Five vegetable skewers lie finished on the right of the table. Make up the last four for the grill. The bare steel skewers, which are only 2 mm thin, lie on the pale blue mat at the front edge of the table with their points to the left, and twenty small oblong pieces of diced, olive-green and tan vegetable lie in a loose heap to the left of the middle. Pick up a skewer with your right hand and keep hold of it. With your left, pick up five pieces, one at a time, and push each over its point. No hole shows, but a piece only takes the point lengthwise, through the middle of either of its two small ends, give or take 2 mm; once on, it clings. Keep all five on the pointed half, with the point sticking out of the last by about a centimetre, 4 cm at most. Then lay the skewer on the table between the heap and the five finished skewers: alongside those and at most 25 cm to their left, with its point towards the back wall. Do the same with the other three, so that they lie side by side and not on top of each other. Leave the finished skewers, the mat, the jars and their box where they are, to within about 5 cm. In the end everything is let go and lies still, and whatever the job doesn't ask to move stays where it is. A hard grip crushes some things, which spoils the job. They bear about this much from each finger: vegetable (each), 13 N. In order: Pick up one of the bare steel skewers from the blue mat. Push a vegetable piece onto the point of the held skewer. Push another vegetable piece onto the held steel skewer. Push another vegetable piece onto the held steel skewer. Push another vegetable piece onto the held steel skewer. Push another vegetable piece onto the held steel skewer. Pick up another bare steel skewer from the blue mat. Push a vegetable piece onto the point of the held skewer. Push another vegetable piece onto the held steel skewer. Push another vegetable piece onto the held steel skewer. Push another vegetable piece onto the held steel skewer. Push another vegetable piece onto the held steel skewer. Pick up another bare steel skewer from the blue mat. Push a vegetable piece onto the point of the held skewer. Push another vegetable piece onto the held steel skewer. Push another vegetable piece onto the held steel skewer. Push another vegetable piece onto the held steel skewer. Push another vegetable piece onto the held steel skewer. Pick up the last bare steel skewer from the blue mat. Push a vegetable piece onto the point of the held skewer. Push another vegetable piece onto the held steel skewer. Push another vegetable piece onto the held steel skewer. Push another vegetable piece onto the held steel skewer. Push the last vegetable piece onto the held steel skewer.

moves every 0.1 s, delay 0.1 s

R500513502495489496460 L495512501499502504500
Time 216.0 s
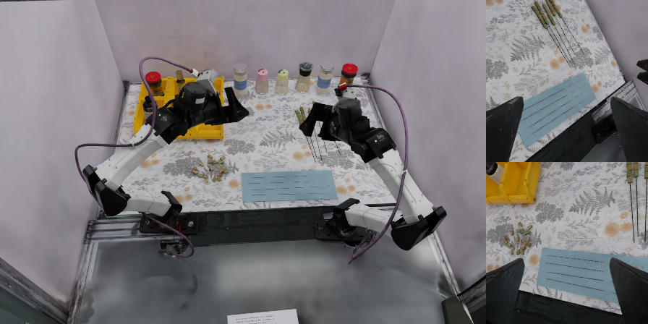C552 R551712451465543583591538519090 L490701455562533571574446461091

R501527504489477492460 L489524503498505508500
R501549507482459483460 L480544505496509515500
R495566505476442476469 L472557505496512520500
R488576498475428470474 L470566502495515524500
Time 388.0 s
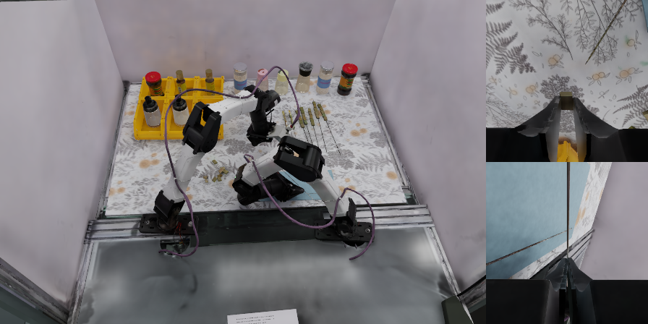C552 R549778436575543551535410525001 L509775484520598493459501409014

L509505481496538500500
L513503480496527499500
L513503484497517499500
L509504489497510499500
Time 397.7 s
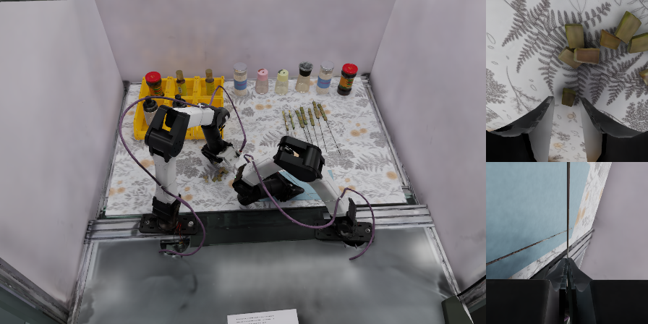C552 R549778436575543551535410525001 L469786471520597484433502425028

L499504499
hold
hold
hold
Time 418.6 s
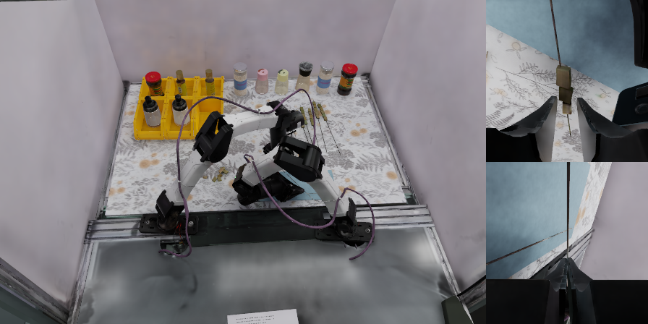C552 R549778435575543551535410525001 L526777463512597480418499443022

L489500516500495499500
L478492529500492500500
L469483539500490500500
L453481533500484500500
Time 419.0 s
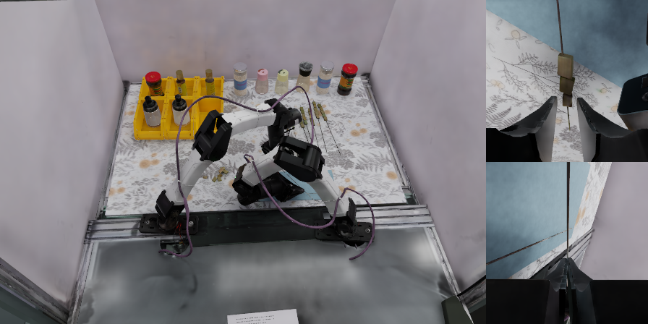C552 R549778435575543551535410525001 L523776467514597481421499439022

L441482522500481500500
L429492497499477500500
L428492482502475498500
L432495477504473496500
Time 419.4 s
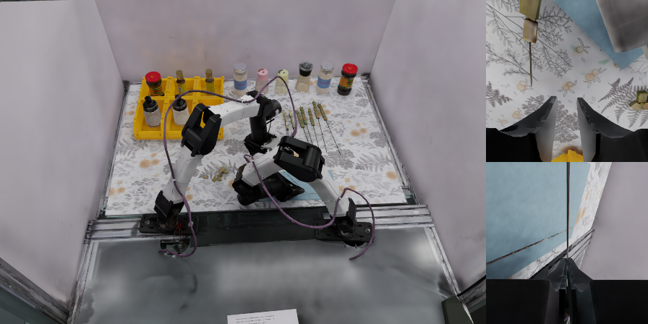C552 R549778435575543551535410525001 L504776471513597479435493425022

L436499478506471494500
L436505481506470495500
L434510481505469495500
L438510482505471496500
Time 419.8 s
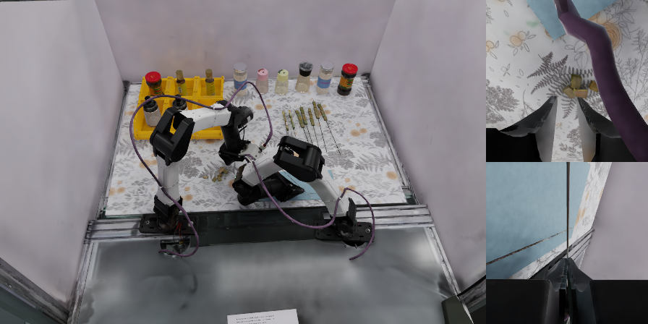C552 R549778435575543551535410525001 L482776460519597485457494410022

L441510482505473496500
L457513488504480497500
L471517493503486498500
L486515499503492499500
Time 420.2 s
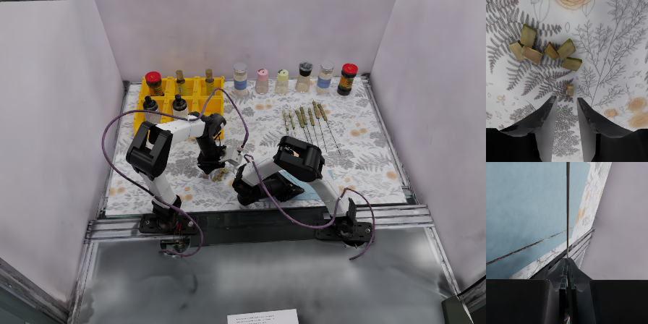C552 R549778435575543551535410525001 L465778454523597492480497402022

L494511501502496499500
L496505502503498499500
L496503502503498499500
L496503500
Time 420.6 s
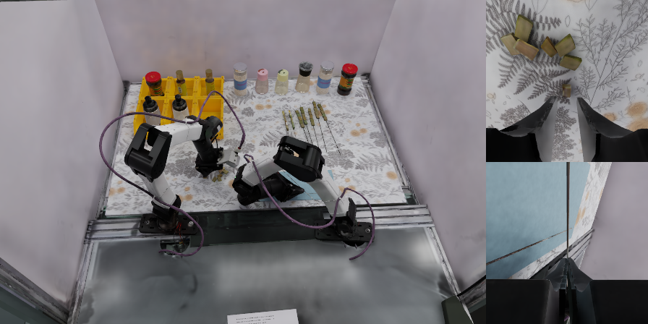C552 R549778435575543551535410525001 L463781454524597494485498401022

L495503499
L496502500
L497500501
L499500501
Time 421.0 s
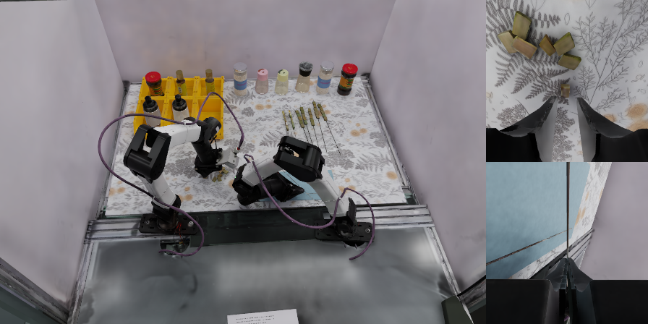C552 R549778435575543551535410525001 L462782453525597496487499401022

hold
hold
hold
hold
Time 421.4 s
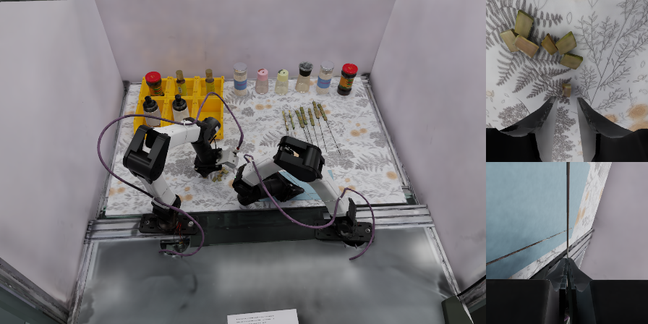C552 R549778435575543551535410525001 L462782453525597496487500401022

L502500500499493501500
L505500499499485500500
L508500499500477500500
L510500500500473500500
L511500499501471501500
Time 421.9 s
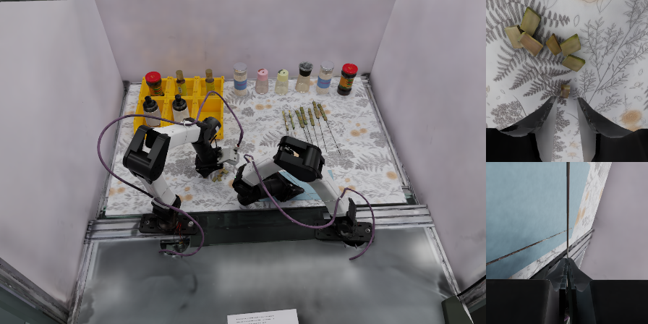C552 R549778435575543551535410525001 L462782453526597498498499400022

L511499501501470500500
L511500500501469500500
L510499501501469500500
L511499501501469500500
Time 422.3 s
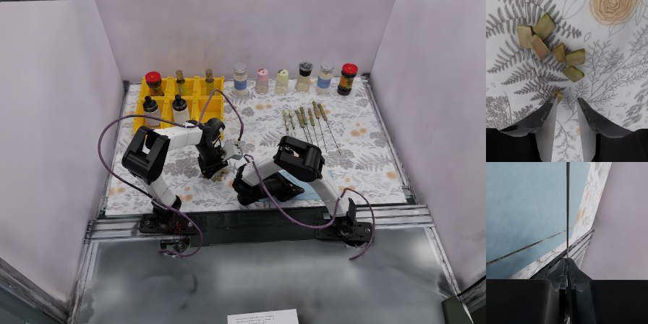C552 R549778435575543551535410525001 L465782453525597504524498403022

L511499501502469500500
L510499502502471500500
L509499502502473500500
L506499503502480500500
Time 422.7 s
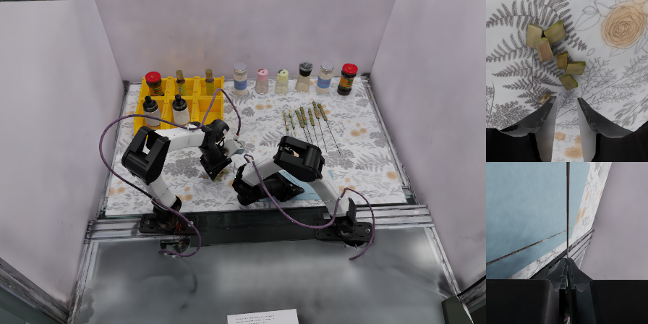C552 R549778435575543551535410525001 L468782452522597511553498415022

L505499503502488501500
L503499503502494501500
L503499503502497501500
L503499504
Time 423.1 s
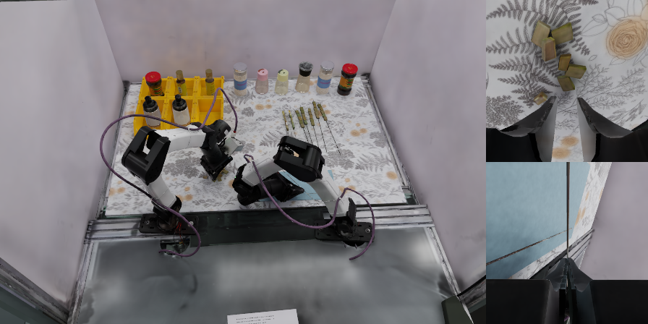C552 R549778435575543551535410525001 L468782451520597514564498423022

L503499504
L503499504
L503499504
L502499503
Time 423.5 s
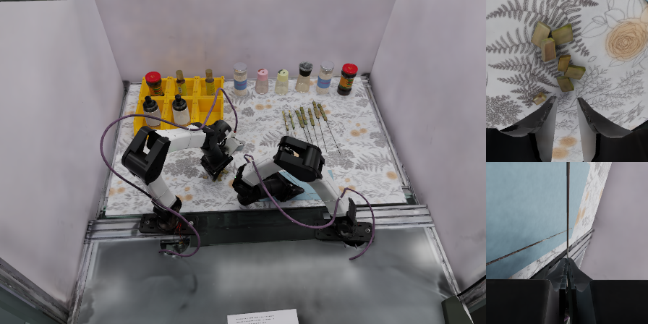C552 R549778435575543551535410525001 L468782451519597515565499424022

L502499503
L502499502
L502499502
L502499502
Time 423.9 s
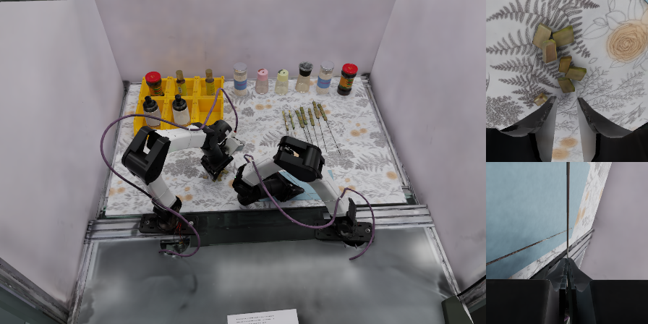C552 R549778435575543551535410525001 L469782452519597516565499424022

L502498502
L502498502
L501498501
hold
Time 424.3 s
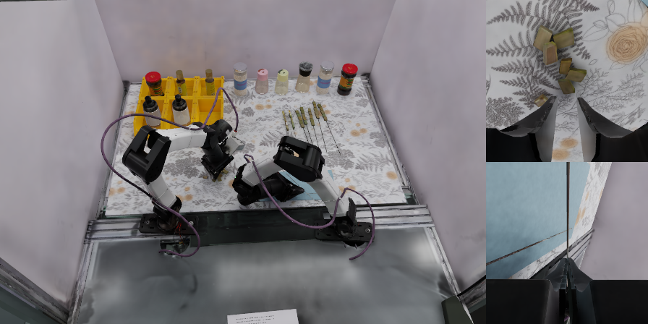C552 R549778435575543551535410525001 L469782452519597516565500424022

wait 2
L500503500
L501506501501501499500
L502508501
L501510501
L499513498
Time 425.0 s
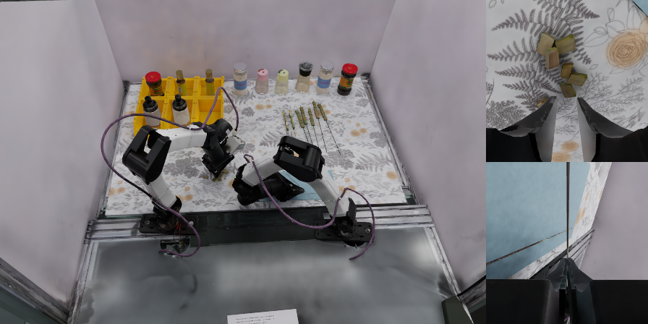C552 R549778435575543551535410525001 L470782454521596518565500424022

L497516496
L495516494
L493517492498501502500
L492516490497501503500
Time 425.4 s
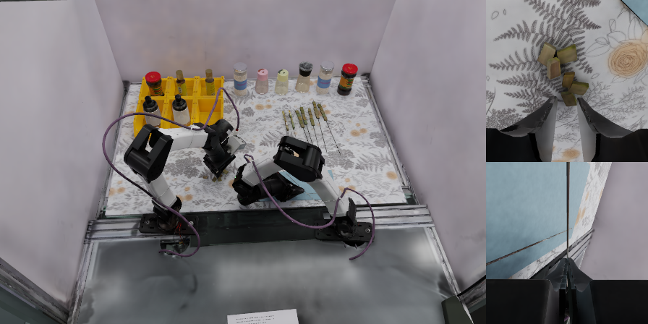C552 R549778435575543551535410525001 L471783455522596519564500424022

L492514490497500503500
L493512491497500502500
L493511491498500502500
L493510491498500502500
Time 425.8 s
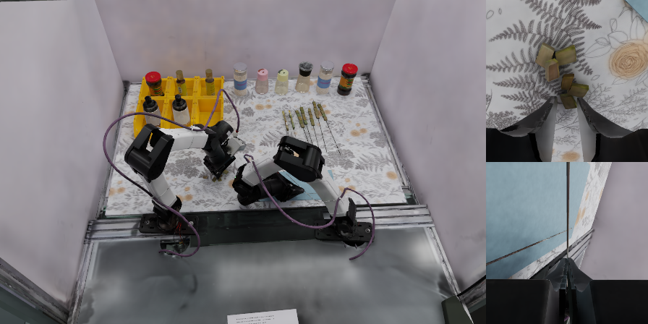C552 R549778435575543551535410525001 L471785454521596518564500423022

L492510491498500502500
L493509491497500502500
L494507493498500502500
L496505495
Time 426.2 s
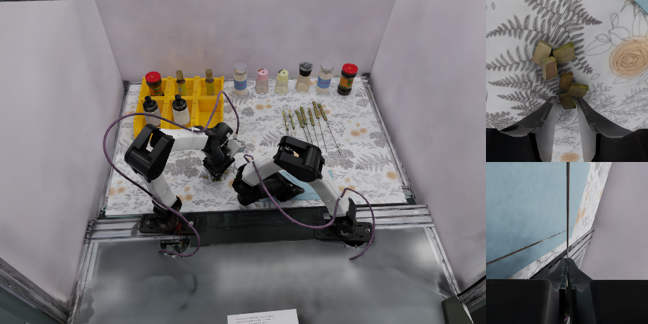C552 R549778435575543551535410525001 L470786454521596518564500423022

L495504495
L496497495
L496491495
L496486495
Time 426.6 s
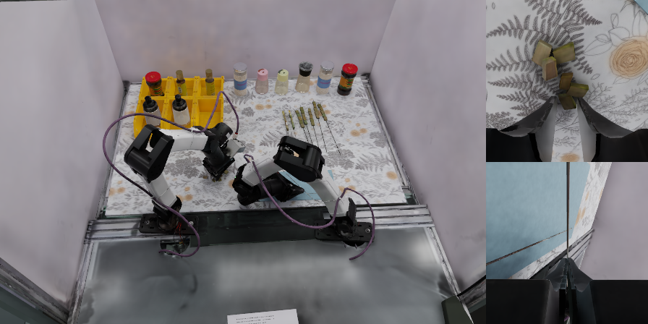C552 R549778435575543551535410525001 L470786453521596518564500423022

L496481495
L499481499
L503481503
L504484505
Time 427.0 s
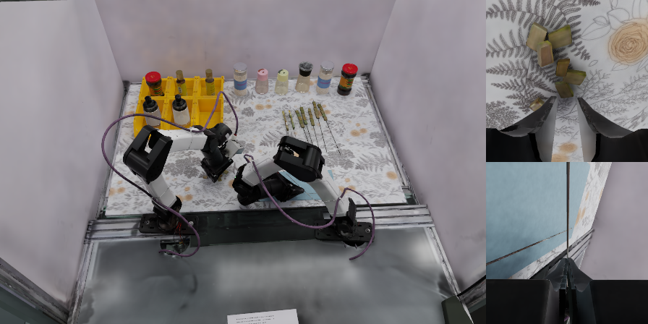C552 R549778435575543551535410525001 L468785451518597515564499423022

L504486505
L504487505
L505487506
L505488506502500498500
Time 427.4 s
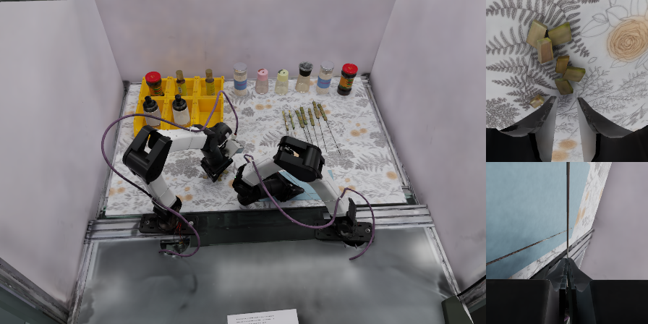C552 R549778435575543551535410525001 L468784451518597514564499423022

L503492504
L501497501
hold
hold
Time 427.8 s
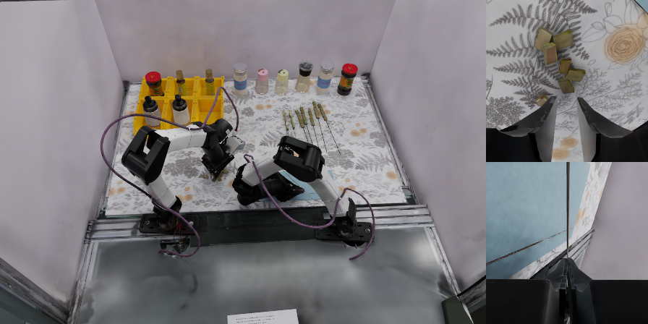C552 R549778435575543551535410525001 L469781452520597516564500423022

hold
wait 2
L497501501500508500500
L495501501500516500500
L493502501500524500500
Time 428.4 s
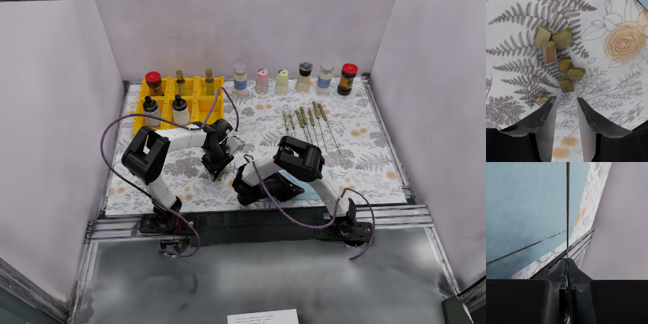C552 R549778435575543551535410525001 L469781452519597516564500423022

L491502501499529500500
L490502500499531499500
L490502499498533499500
L491503498498534499500
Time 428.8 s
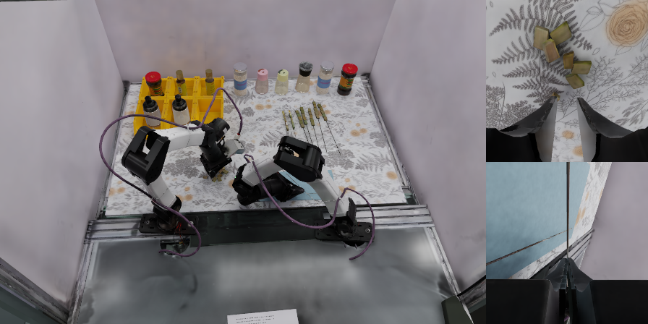C552 R549778435575543551535410525001 L467781453521597513546502411022

L491503497498534499500
L492503497498534499500
L491503497498534499500
L492503497497532499500
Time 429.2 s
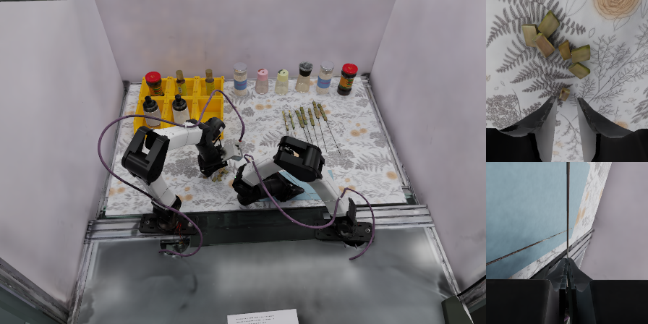C552 R549778435575543551535410525001 L464781454523597505515502401022

L493503497497530499500
L496503496497521498500
L498503495496514498500
L500504495496508498500
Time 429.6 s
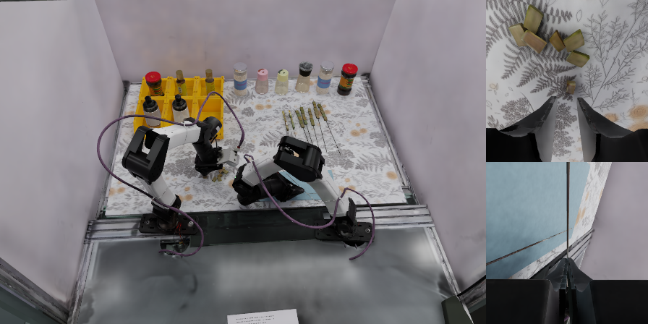C552 R549778435575543551535410525001 L462781455523597500490503401022

L500503495496504498500
L501503495496502498500
L500503495496501498500
L500503496496501499500
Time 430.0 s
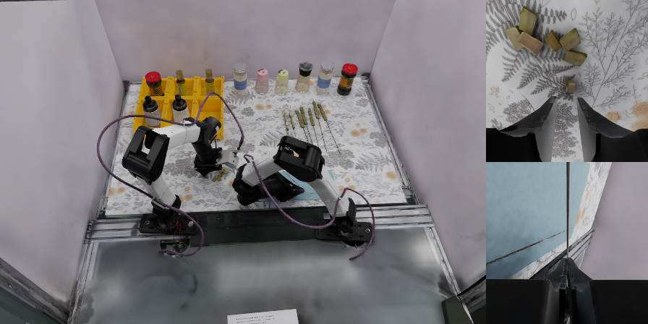C552 R549778435575543551535410525001 L461781454524597499486503401022

L500503497497501499500
L501502498
hold
hold
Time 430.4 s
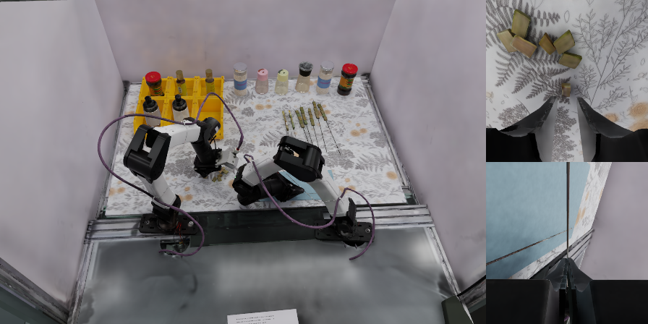C552 R549778435575543551535410525001 L462782453525597495485499401022

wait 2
L500502501
L500505501
L500508502501501500500
L500509502
L500511502
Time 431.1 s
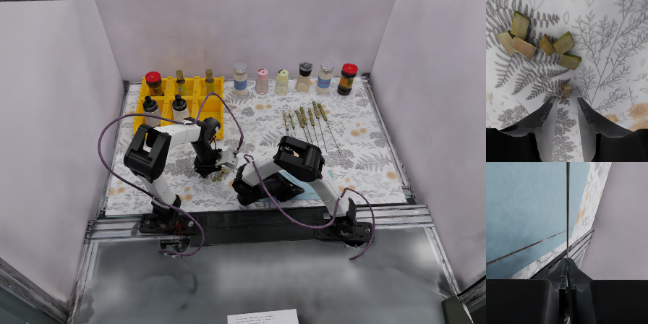C552 R549778435575543551535410525001 L462783453525597495484499401022

L499513500
L499514499
L497515496
L497515495
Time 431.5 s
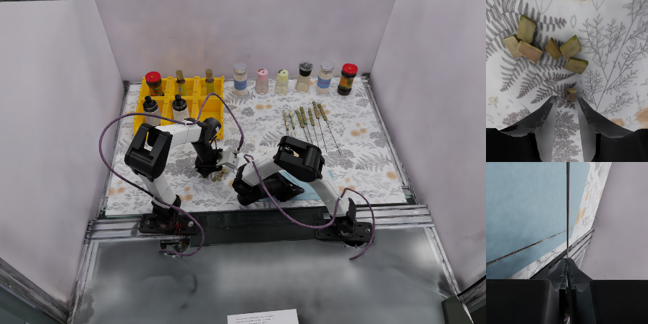C552 R549778435575543551535410525001 L462784455526597496484500401022

L496512495
L497510496
L497509496
L497509496
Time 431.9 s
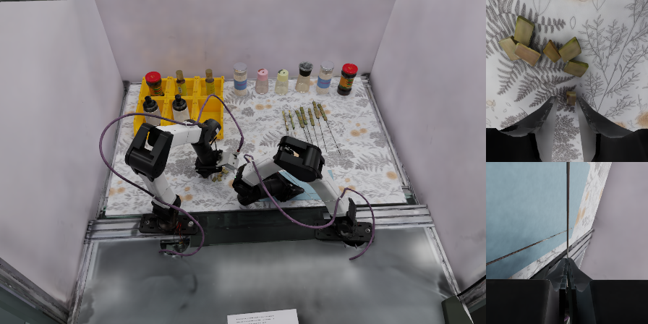C552 R549778435575543551535410525001 L462785455526596496484501401022

L497509495
L497507496
L498504498
hold
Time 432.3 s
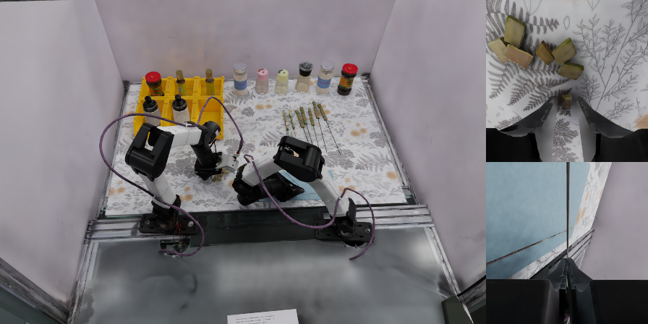C552 R549778435575543551535410525001 L462787453526597495484500401022

hold
hold
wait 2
L499500500500500501495
L499500500500500501495
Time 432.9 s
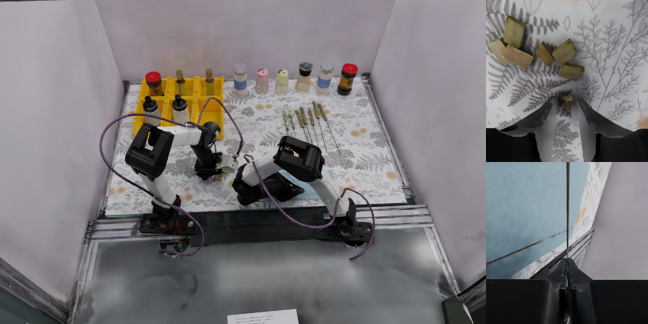C552 R549778436575543551535410525001 L462787454526597496484500401022

L499500500500500501494
L499500500500500501494
L499500500500500501495
L499500500499500501494
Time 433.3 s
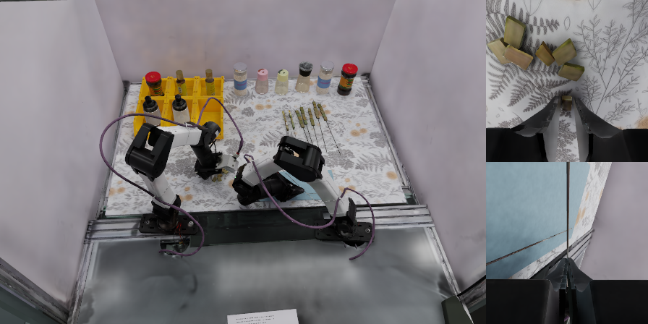C552 R549778436575543551535410525001 L462787454526597496484500401015

L499500500500500501495
hold
hold
hold
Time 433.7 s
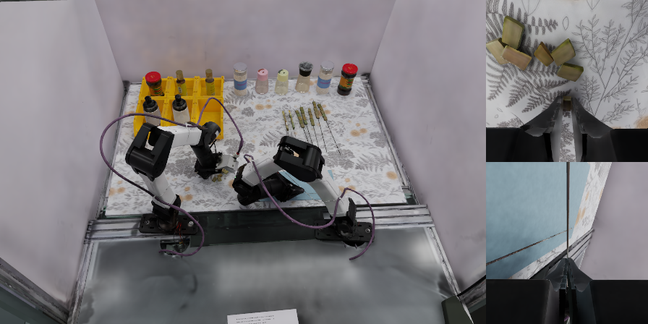C552 R549778436575543551535410525001 L462788453525597495484499401010

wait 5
L503485502500501501500
L506472504
L527470517501508501500
L547473528501515501500
L563483534501520502500
L566491534500522503500
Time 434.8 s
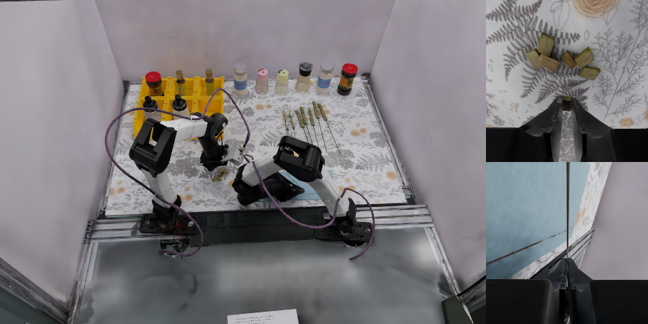C552 R549778436575543551535410525001 L470781459524597494476500403010

L565491535501523503500
L566488536502523503500
L565487536502524503500
L562488532502524503500
